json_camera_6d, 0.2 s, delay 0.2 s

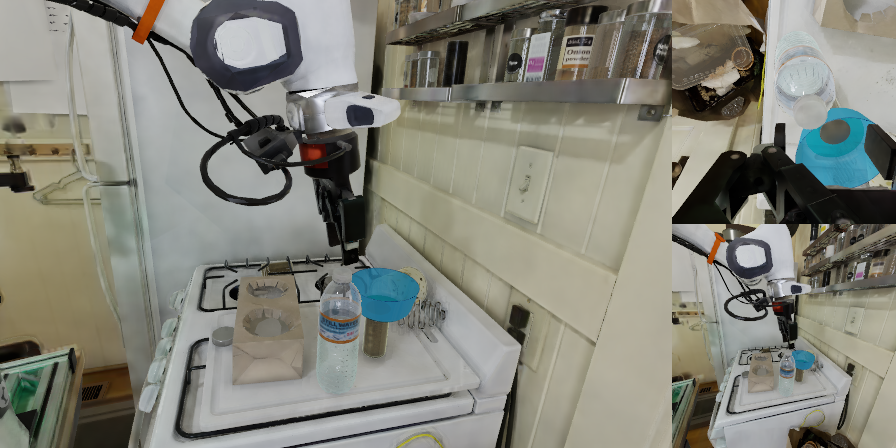R 10 36 523, 11 92 38, -31 -33 89, 60. Camera 501, 5 -94 -33
{"arm": {"position": [0.010, 0.036, 0.523], "rotation": [-0.943, 0.220, -0.251, -0.314, -0.330, 0.890], "gripper": 0.060}}

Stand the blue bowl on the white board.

{"arm": {"position": [0.028, 0.016, 0.573], "rotation": [-0.947, 0.214, -0.239, -0.286, -0.229, 0.930], "gripper": 0.060}}
